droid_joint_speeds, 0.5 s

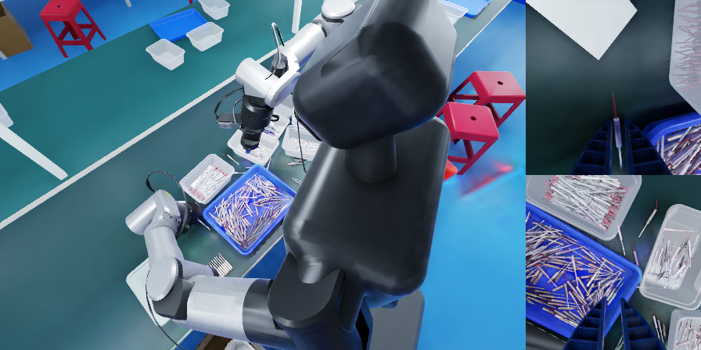R joints -73 -73 65 -129 103 -78 150, 329 -176 218, 19 5 -98, 26 -97 0, 15. L joints -61 27 -59 -48 -98 -66 -101, 426 68 15, -6 -33 -94, -20 -92 33, 12. Camera 62 257 917, 22 -45 -86, -90 -44 0

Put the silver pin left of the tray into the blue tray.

[0.00, 0.00, 0.00, 0.00, 0.00, 0.00, 0.00, 0.86, 0.00, 0.00, 0.00, -0.02, -0.01, 0.00, -0.03, 1.00]
